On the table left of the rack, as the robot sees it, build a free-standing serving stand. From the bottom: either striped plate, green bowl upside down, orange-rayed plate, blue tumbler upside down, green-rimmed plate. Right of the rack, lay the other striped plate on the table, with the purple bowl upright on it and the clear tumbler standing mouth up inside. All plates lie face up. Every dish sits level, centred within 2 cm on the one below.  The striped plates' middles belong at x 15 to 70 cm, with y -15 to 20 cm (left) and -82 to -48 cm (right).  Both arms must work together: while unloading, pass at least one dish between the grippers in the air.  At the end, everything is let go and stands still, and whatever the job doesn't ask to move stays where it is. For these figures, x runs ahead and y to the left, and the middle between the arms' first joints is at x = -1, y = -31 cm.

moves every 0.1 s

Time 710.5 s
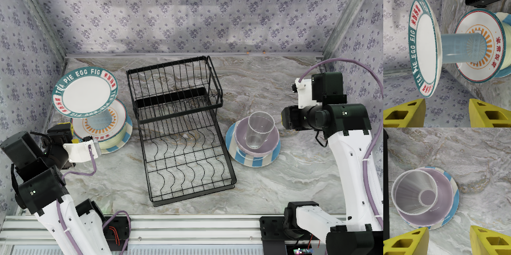C559 R573675364493584554599500512035 L419670346502550586511586450035

hold
hold
hold
hold
hold
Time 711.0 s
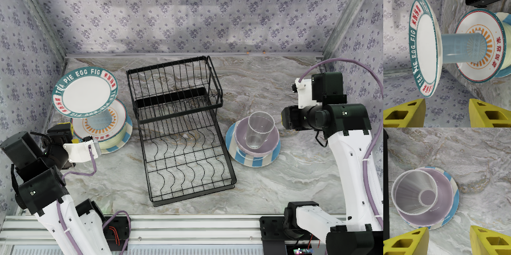C559 R573675364493584554599500512035 L419670346502550586511586450035

hold
hold
hold
hold
hold
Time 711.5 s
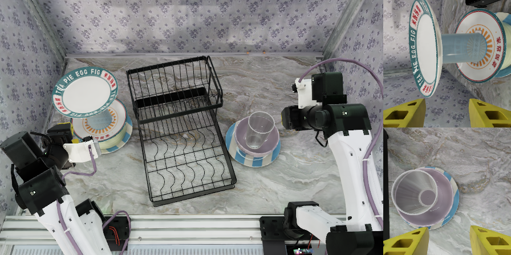C559 R573675364493584554599500512035 L419670346502550586511586450035

done
